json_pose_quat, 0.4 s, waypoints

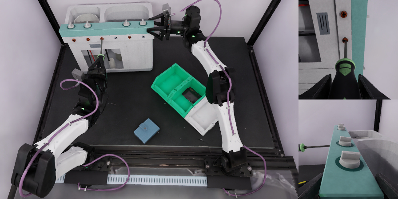R 539 52 312, 4 100 3, 100 -4 -1, 57. L 349 252 277, 100 5 -1, 1 -6 100, 31. Camera -176 22 955, 47 3 -88, 4 -100 -1
{"right": {"position": [0.539, 0.052, 0.312], "rotation": [0.501, -0.506, -0.480, -0.512], "gripper": 0.057}, "left": {"position": [0.349, 0.252, 0.277], "rotation": [0.472, 0.504, 0.498, 0.524], "gripper": 0.031}}

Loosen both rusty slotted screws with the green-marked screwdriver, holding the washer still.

{"right": {"position": [0.541, 0.050, 0.311], "rotation": [0.501, -0.509, -0.477, -0.513], "gripper": 0.051}, "left": {"position": [0.349, 0.255, 0.275], "rotation": [0.607, 0.340, 0.603, 0.390], "gripper": 0.019}}
